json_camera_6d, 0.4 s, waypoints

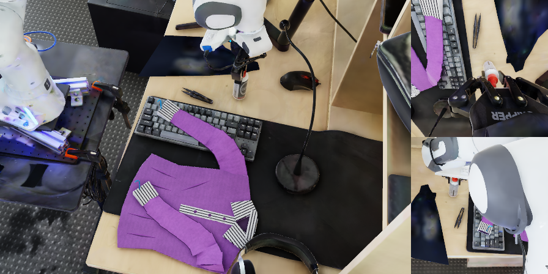R 103 -183 1314, -1 53 85, 33 -80 51, 41. Camera 1120, 1 -53 -85
{"arm": {"position": [0.103, -0.183, 1.314], "rotation": [-0.944, -0.283, 0.170, 0.330, -0.797, 0.506], "gripper": 0.041}}

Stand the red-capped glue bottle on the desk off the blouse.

{"arm": {"position": [0.101, -0.183, 1.314], "rotation": [-0.943, -0.287, 0.169, 0.333, -0.798, 0.503], "gripper": 0.020}}
